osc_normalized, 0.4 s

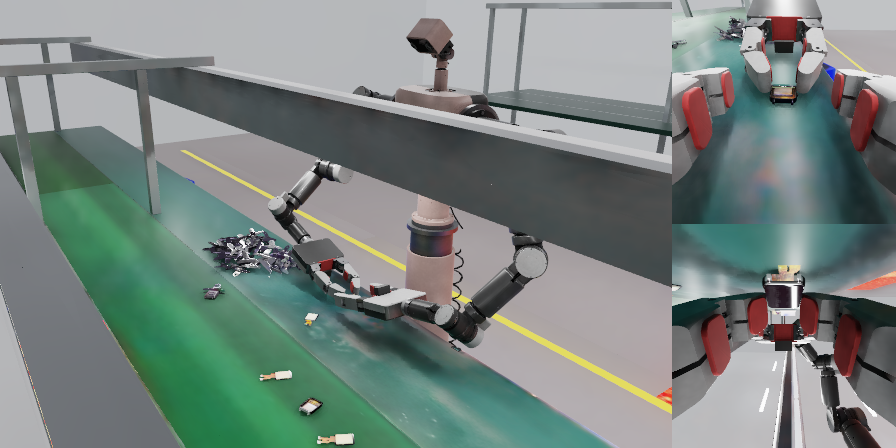R 309 13 30, -7 96 -26, -100 -6 3, 30. L 308 49 42, 7 -96 -27, -100 -6 -3, 106. Base. Camera 1095 1452 855, -43 -84 -34, -89 46 0

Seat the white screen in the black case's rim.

[-0.008, -0.018, 0.008, 0.000, 0.002, -0.005, 0.45, 0.000, 0.000, 0.000, 0.000, 0.000, 0.000, -0.99, 0.000, 0.000, 0.000]
